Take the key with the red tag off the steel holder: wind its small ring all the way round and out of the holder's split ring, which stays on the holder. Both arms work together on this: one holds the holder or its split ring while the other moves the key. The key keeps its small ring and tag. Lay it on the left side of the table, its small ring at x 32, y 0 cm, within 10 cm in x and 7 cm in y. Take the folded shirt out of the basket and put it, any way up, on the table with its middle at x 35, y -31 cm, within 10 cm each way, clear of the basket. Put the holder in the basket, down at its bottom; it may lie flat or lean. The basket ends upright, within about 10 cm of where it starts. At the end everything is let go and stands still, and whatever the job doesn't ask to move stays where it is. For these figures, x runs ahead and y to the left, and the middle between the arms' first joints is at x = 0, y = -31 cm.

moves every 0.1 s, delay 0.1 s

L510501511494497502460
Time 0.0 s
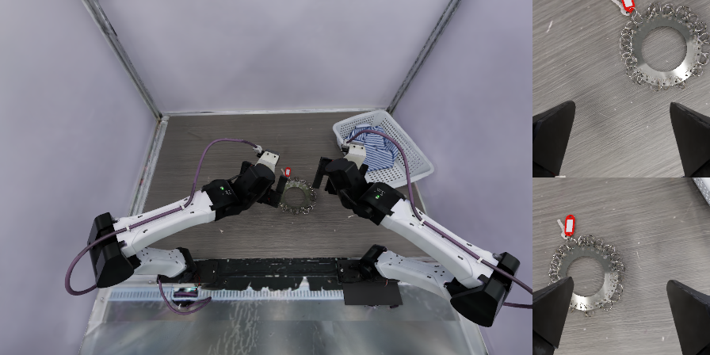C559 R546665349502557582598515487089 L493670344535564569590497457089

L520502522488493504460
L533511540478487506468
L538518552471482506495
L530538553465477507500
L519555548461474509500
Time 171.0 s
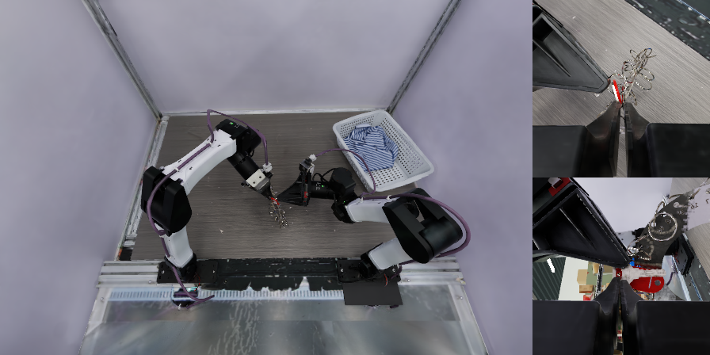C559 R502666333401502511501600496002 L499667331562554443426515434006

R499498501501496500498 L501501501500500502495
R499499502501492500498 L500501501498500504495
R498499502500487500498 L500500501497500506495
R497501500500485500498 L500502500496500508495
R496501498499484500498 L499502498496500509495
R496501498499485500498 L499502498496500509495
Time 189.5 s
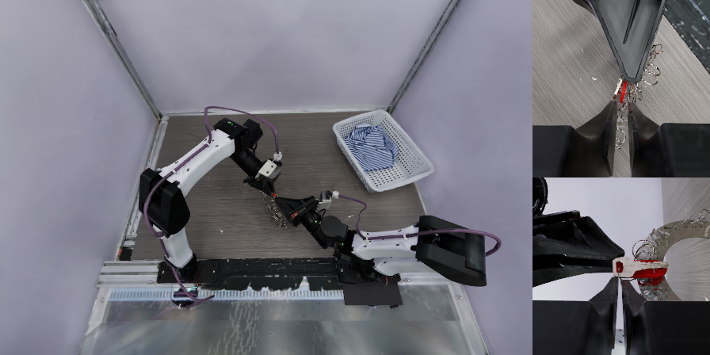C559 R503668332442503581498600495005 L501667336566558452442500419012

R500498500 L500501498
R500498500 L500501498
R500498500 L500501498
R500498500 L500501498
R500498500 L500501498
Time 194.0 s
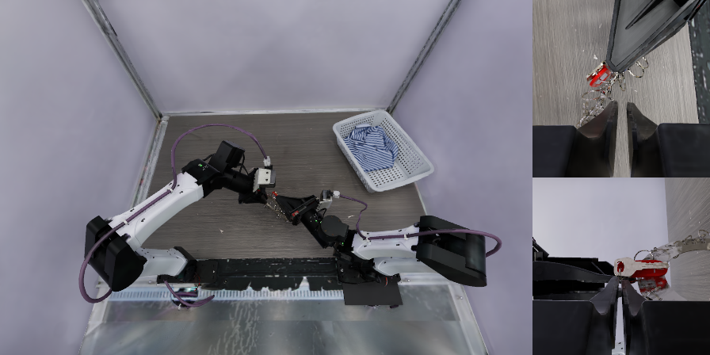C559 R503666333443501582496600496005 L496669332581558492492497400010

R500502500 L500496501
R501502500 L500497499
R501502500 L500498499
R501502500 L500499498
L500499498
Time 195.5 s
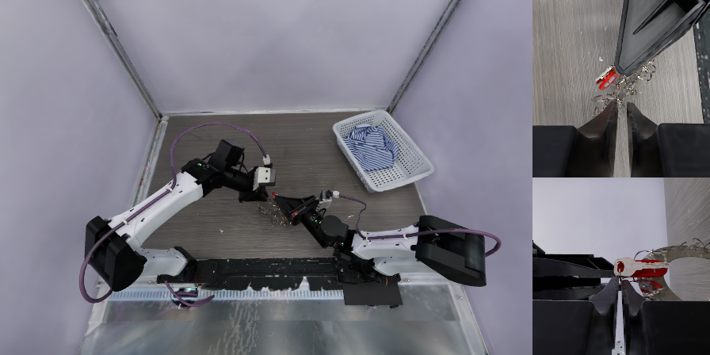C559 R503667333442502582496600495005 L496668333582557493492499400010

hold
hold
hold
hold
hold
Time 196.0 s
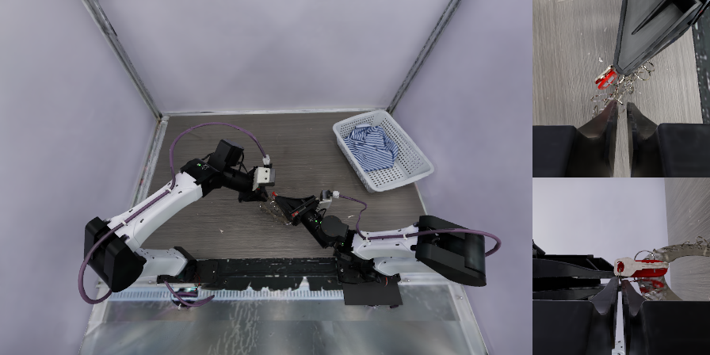C559 R503667333442502582496600495005 L496667332582557493492499400010

hold
hold
hold
hold
hold
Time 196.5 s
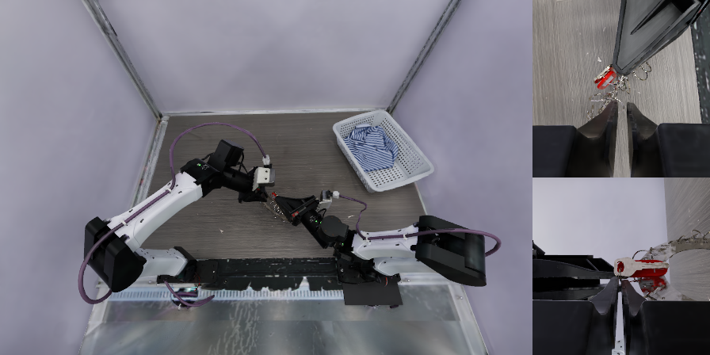C559 R503667333442502582496600495005 L496667332582557493492499400010

hold
hold
hold
hold
hold
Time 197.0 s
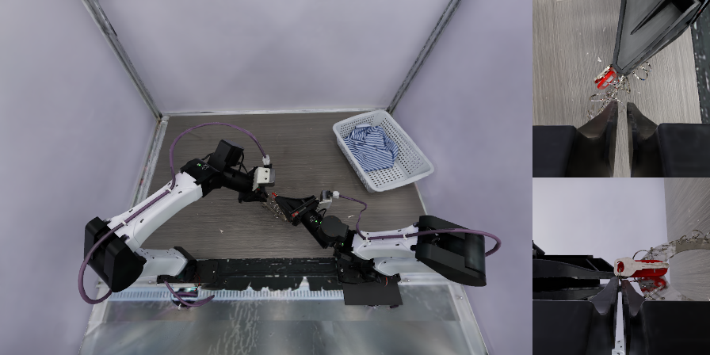C559 R503667333442502582496600495005 L496667332582557493492499400010

hold
hold
hold
hold
hold
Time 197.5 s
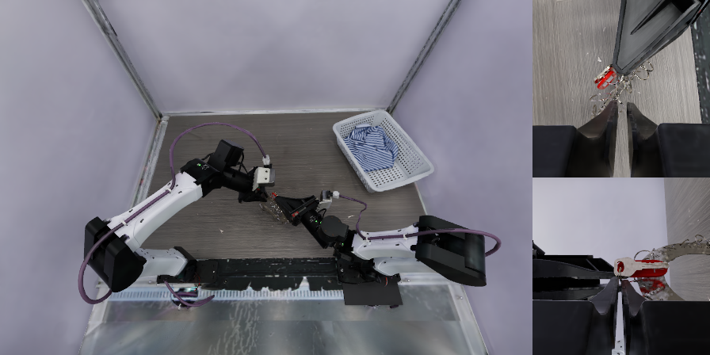C559 R503667333442502582496600495005 L496667332582557493492499400010

hold
hold
hold
hold
hold
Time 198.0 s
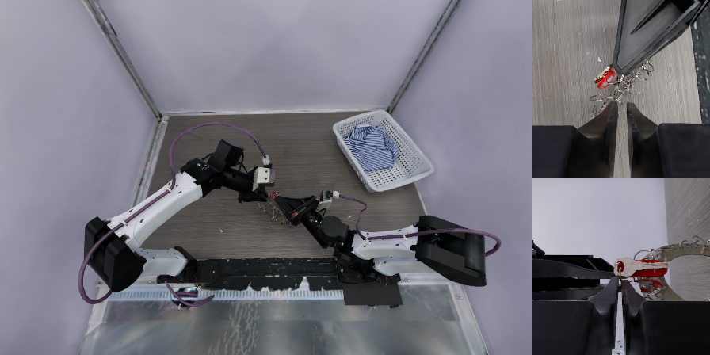C559 R503667333442502582496600495005 L496667332582557493492499400010

hold
hold
hold
hold
hold
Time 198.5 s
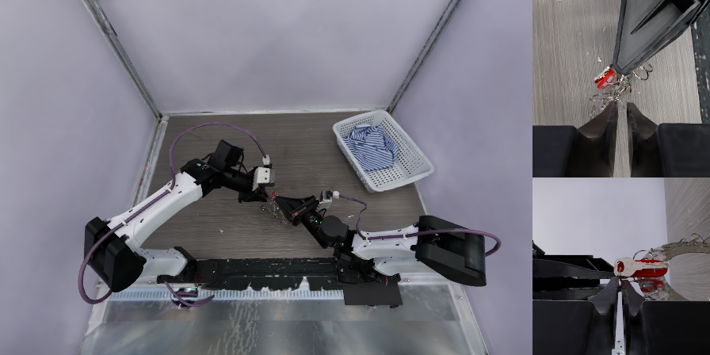C559 R503667333442502582496600495005 L496667332582557493492499400010

hold
hold
hold
hold
hold
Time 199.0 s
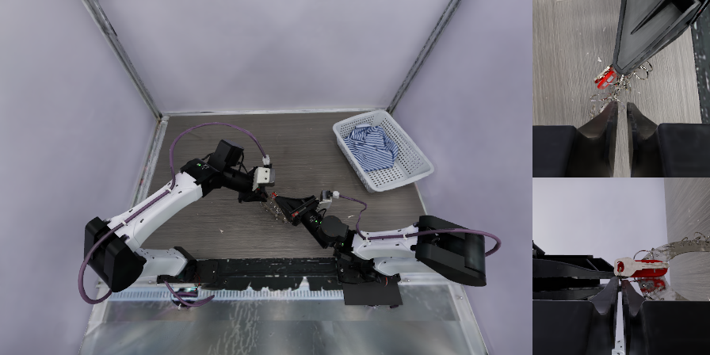C559 R503667333442502582496600495005 L496667332582557493492499400010

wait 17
L500500501500503500500
L500500502500506500500
L500499502499509500500
L502498502499510501500
L503495502499511500500
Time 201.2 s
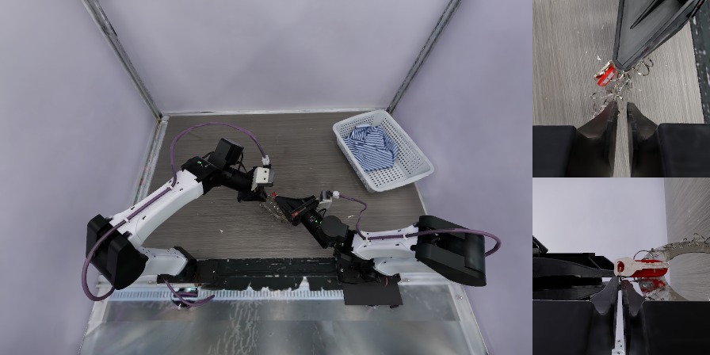C559 R503667333442502582496600495005 L495668333581557490488499401010

L503495500500512500500
L502496500499509499500
L501497498499506499500
L501498497499504499500
L502496498499503499500
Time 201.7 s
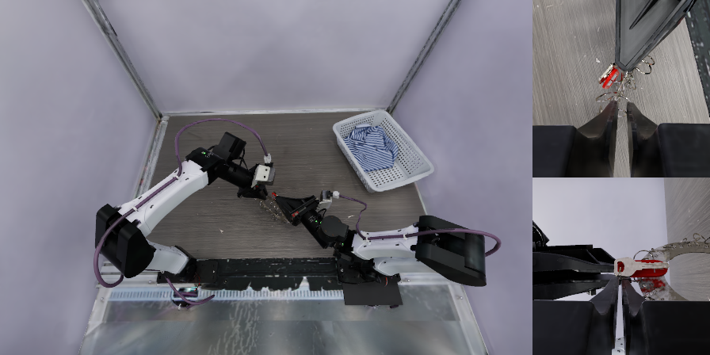C559 R503667333442502582496600495005 L496668334580558482479499402010

L502496499
L502496499
L502497500
L502499500
hold
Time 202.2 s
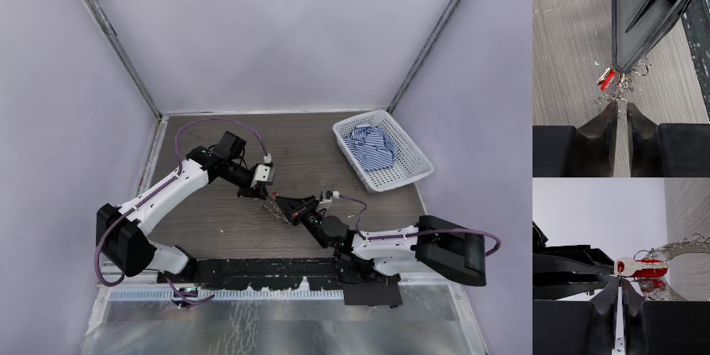C559 R503667333442502582496600495005 L496667333580557480477499403010

hold
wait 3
L501499501
L502500502
L504500501
L506501500
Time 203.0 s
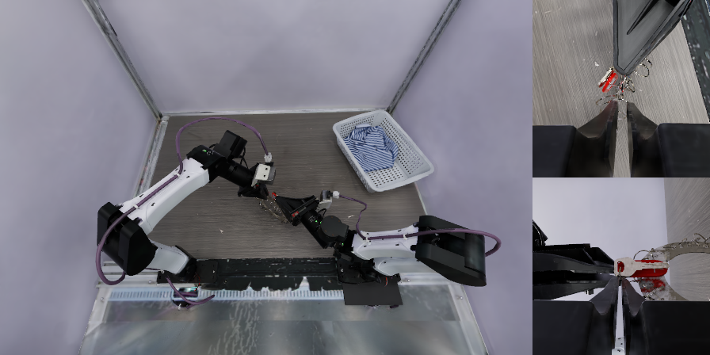C559 R503667333442502582496600495005 L496667333580557480477499403010

L507501500
L508500500
L508499500
L507499500
L506499501
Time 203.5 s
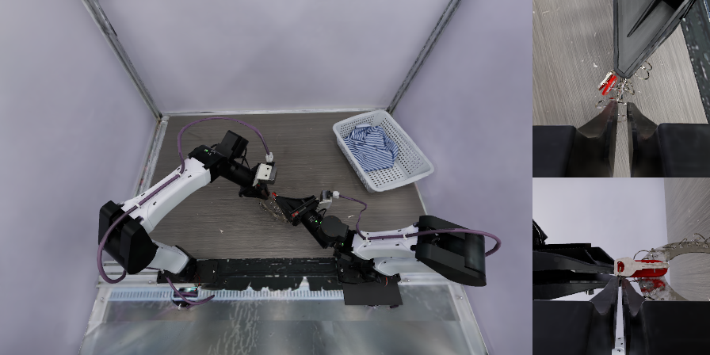C559 R503667333442502582496600495005 L497667333580557479477497403010

L505500501
L505500501
L505500501
L504500501
L502501502
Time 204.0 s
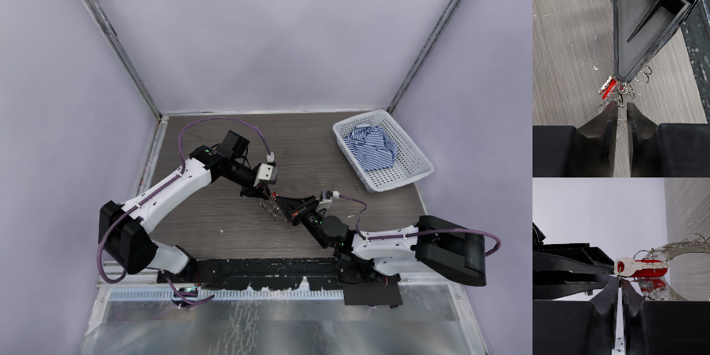C559 R503667333442502582496600495005 L498667333580556479476498403010

L500501502
L499502502
L499502501
L499502501
hold
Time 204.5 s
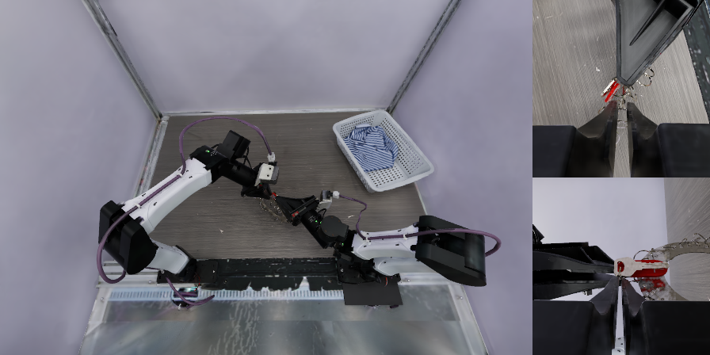C559 R503667333442502582496600495005 L499667333580556480477499403010

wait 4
L500501499
L500502498
L500502498
L501502498
L500503498
L500503498
L499503499
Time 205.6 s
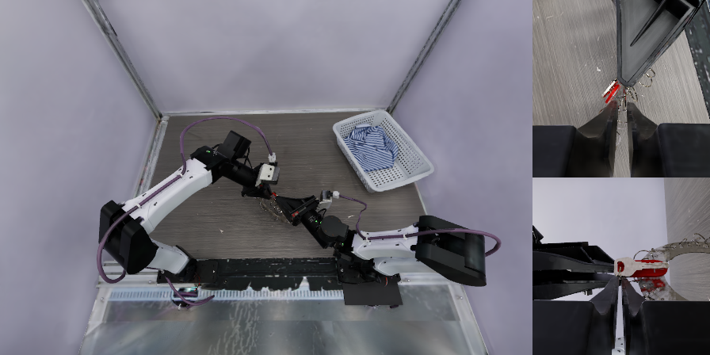C559 R503667333442502582496600495005 L499667334580557480477499403010

L499503498
L499503498
L499503498
L498503498
L499502498
hold
